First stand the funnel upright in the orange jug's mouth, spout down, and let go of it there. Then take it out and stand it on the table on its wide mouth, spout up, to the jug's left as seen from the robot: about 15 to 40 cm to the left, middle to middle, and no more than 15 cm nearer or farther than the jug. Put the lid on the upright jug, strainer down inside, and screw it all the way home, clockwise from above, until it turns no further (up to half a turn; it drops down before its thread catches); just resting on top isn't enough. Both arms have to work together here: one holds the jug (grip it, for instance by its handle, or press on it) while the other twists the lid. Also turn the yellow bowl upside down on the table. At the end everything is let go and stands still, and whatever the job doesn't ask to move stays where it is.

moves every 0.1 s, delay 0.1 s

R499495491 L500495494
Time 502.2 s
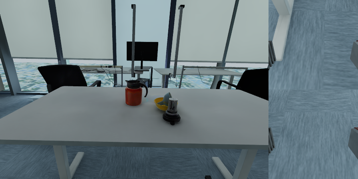C517 R598680382499568573600500501070e603641255 L400693365499568573600500501070e398643238 E500519

R498492481 L498491487
R497486466 L498483477
R496479454 L497475469
R496477449 L497470465
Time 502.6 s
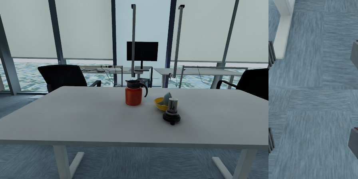C517 R596673369499568573600500501070e604641246 L400685357499568574600500501070e397642231 E500519

R496477449 L498470462
R496476447 L498470461
R496476447 L498471461
R496477448 L499471463
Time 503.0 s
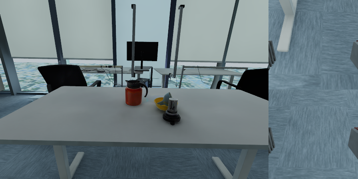C517 R595661347499568573600500501070e605641229 L400671342499568574600500501070e397640219 E500519

R496477451 L498473466
R497484463 L498481474
R498490474 L498488482
R499496487 L498495491
